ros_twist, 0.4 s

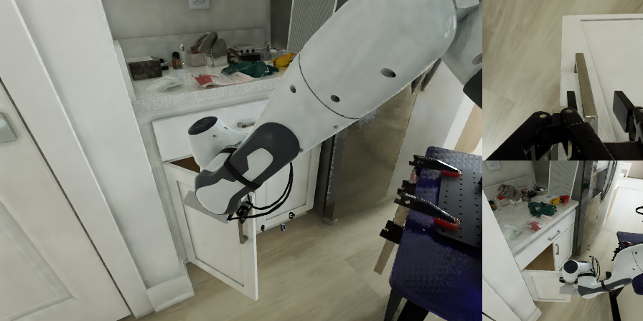R 595 215 -319, 1 -24 -97, 100 6 -1, 40. Camera 236 605 194, 55 -66 -51, -79 -61 -6

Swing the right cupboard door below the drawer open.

twist: {linear: {x: 0.008, y: 0.020, z: 0.197}, angular: {x: -0.02, y: -0.01, z: 0.08}}
gripper: {position: 0.040}
